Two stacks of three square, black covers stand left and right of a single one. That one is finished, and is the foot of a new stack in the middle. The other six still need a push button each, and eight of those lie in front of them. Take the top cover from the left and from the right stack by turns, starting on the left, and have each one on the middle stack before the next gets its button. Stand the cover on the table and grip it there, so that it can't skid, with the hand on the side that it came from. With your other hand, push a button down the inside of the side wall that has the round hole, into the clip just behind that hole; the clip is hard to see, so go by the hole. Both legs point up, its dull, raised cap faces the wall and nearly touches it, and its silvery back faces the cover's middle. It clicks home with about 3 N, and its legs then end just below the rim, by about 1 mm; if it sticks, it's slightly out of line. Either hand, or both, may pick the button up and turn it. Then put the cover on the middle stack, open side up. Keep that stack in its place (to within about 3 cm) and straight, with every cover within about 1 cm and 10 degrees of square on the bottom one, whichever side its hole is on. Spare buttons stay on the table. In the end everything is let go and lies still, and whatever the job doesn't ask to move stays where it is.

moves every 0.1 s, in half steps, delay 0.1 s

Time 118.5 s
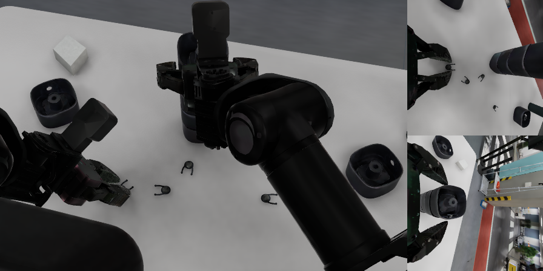C555 R501699420493557582600500508094e549661296 L466741382541584535564500423026e381670311

L500500500500500500500
R500500500 L500500500
hold
hold
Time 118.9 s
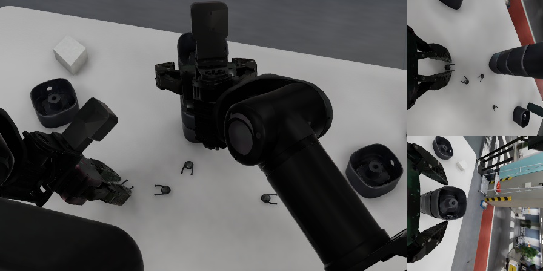C555 R501699420493557582600501508094e550661296 L466741382541584535564500423026e381670311

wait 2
R500494492 L496494495
R502488485 L493488491
R502478470 L495490495498500501493
R503470458 L496498499498500501493
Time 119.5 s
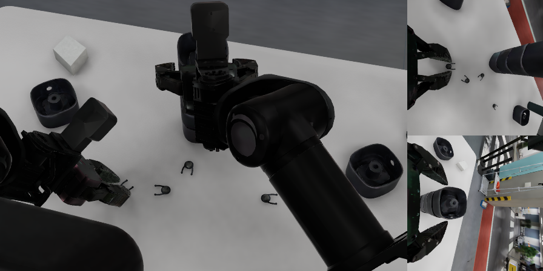C555 R501697417494557582600500508094e552662294 L465740381541585534564500423025e381670310

R500468450499500504500 L501498504500500500486
R501472446497500511500 L501498502500500500489
R505494443491502526491 L501504502500500500492
R506514440484504538491 L500510500
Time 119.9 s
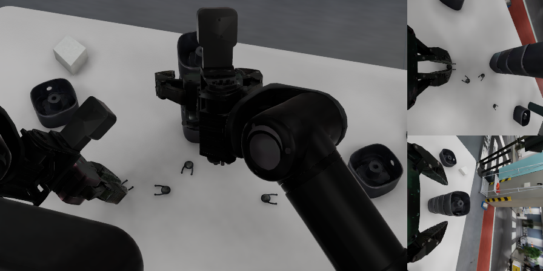C555 R501692406488559580599510507093e556664288 L465740381541585533564499423012e381670311

R509530437478508546484 L500508500500500500488
R509534437475510551488 L500504500500500500488
R511540437472512549483 L499504498500500500490
R511540437470512548488 L499504498500500500490
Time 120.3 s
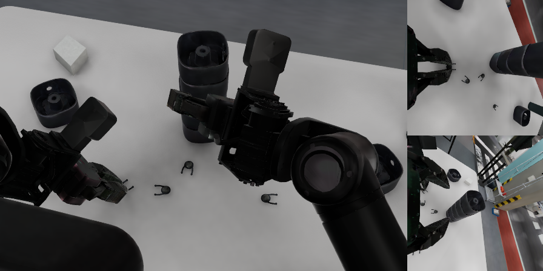C555 R501698393469565569589545497076e559669277 L465741382541585534564499423010e381670311

R511540435466512547484 L498492492500500500490
R515540435465514545488 L499480488
R514542438462514542484 L509460479515510494490
R513544436460512541488 L521450471530520487490
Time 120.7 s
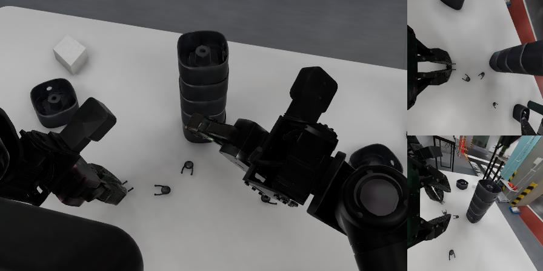C555 R502705379451568555568569475059e561673267 L466736380544582537562502422010e377669308

R511540437457514539484 L537464454547530483490
R511542437456514535488 L553476445560538479490
R505540443459512530485 L556492426564540482490
R503540451462510527490 L557496428566534483490
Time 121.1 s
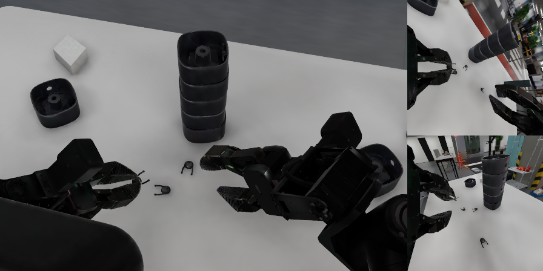C555 R503713366437568539545572448041e561674262 L477726374565553555544533416010e366666298

R486536473476506517492 L552498435567526485490
R477534492486504508500 L548500443565520486490
R461524503493500504500 L538504458547514489490
R462522511 L522510473527506494490
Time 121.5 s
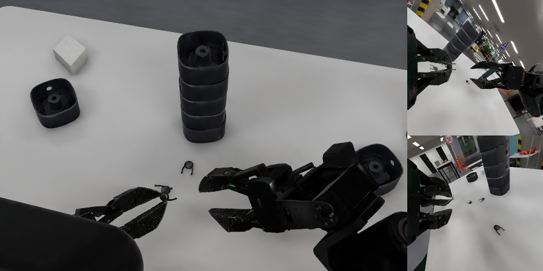C555 R499719363433567532538568437034e558676262 L487723364578517560538564433010e367670292

R468514511 L508502492514502498490
R477508507 L503502497
R489504505
R495500504
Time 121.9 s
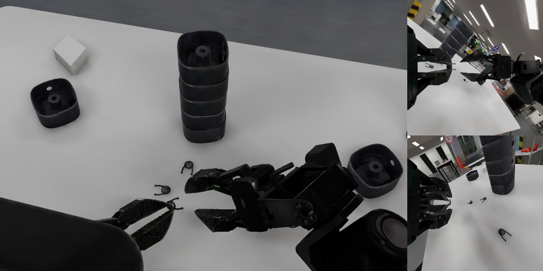C555 R495722364432567532538568437034e556677263 L488724363578513561538568437010e369672292

hold
R496498501
R496498501
R496498501
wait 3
R491502498
R485504498
R483508499500498500495
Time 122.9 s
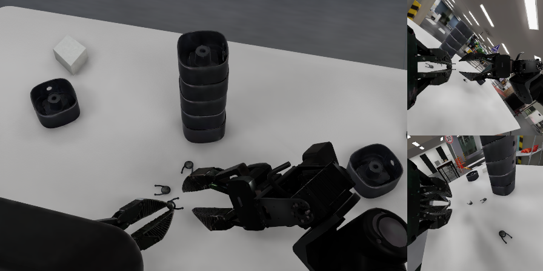C555 R493722365432566532538568437034e555677264 L488723363579513560538568437010e369672292

R487510499499498498495
R494506500499498498467
R498502501498500501469
R500502500498500501479
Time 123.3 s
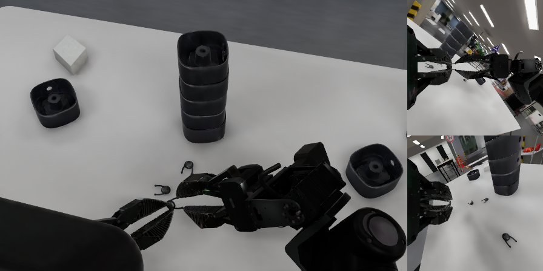C555 R492723364433567531539568438020e554677264 L488723363578513561538568437010e369672292

R500502500500500500481
R500500500500500500481
R500500500500500500481
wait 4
L502500499500500500524
L502500499500500500524
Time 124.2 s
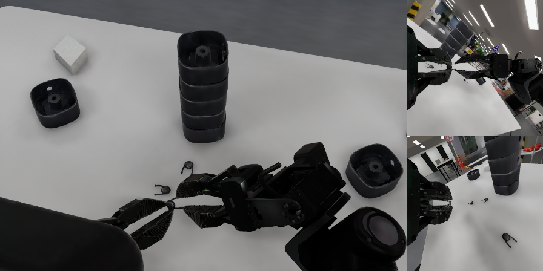C555 R492723364433567531539568438020e554677265 L488723363579513561537568437013e369672292

L500500500500500500520
L500500500500500500508
hold
hold
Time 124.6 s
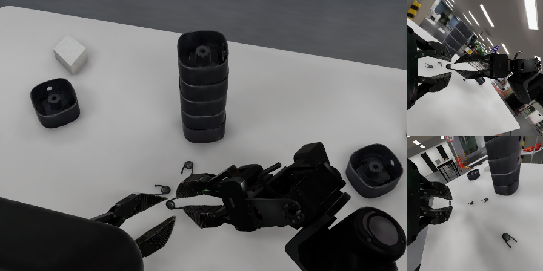C555 R492723364433567531539568438020e554677265 L488723363579513560538568437032e369671292

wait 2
L491500496
L481498493
L462498490496496499500
L447498490491492498500
